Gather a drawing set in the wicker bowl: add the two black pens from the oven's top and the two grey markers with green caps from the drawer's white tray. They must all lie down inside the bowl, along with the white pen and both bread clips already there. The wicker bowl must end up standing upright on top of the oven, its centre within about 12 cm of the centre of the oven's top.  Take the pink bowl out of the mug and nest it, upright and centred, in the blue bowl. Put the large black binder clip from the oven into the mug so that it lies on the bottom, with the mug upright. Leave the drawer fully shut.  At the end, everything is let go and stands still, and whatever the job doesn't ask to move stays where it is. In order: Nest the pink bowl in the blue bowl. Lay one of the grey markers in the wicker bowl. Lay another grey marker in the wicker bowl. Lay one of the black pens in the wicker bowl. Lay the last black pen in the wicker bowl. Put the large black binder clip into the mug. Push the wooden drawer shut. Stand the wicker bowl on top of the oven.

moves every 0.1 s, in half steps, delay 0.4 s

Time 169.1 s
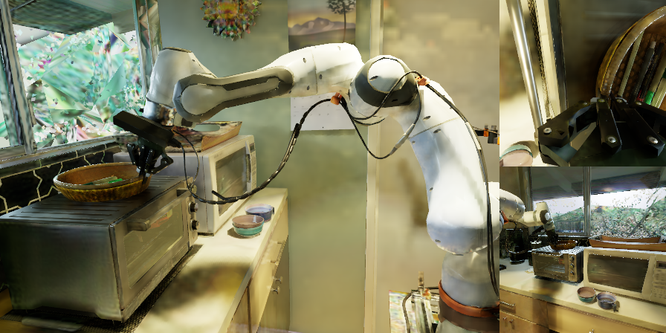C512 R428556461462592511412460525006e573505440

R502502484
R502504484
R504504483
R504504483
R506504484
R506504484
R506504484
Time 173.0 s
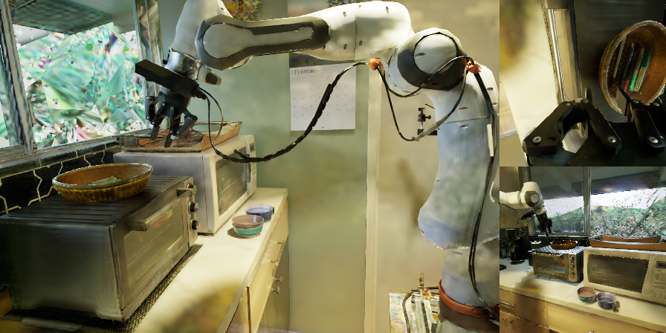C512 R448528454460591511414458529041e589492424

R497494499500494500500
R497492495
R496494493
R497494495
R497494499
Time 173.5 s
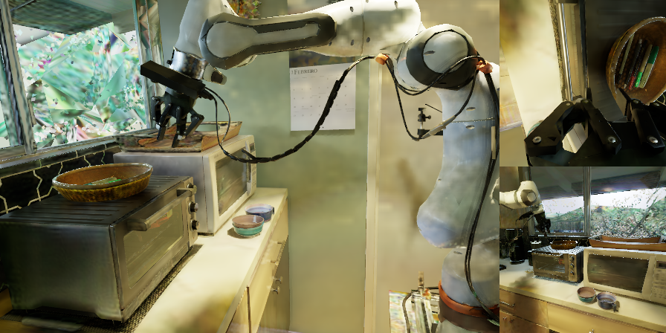C512 R450530454461591512413459527041e591490421

R498496501
hold
hold
hold
hold
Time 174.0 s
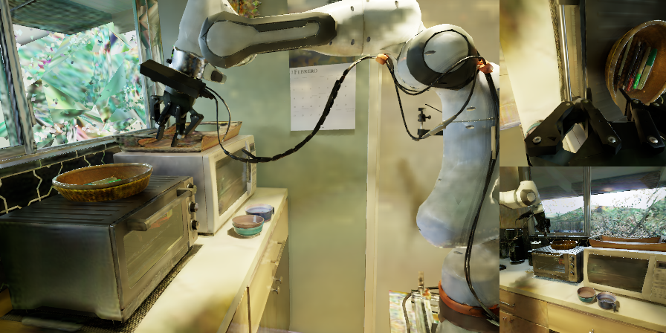C512 R449529454461591512412459525041e591490421

hold
hold
hold
hold
hold
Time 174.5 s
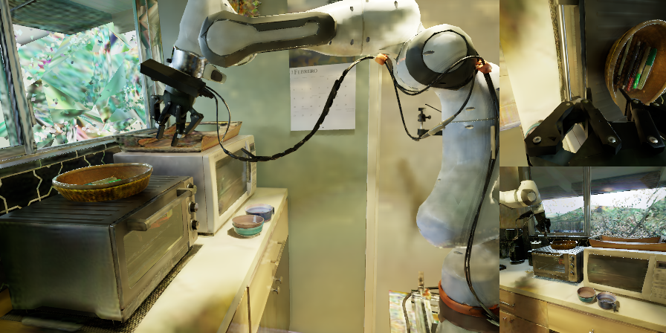C512 R449529454461591512412459526041e591491421

hold
hold
hold
hold
hold
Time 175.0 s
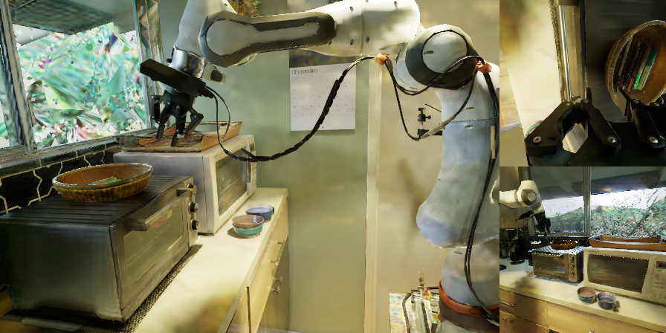C512 R449529454461591511412459526041e591491421

hold
hold
hold
hold
hold
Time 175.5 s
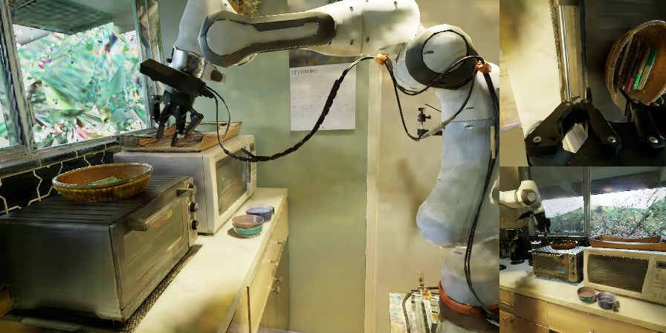C512 R449529454461591511412459526041e591491421

done
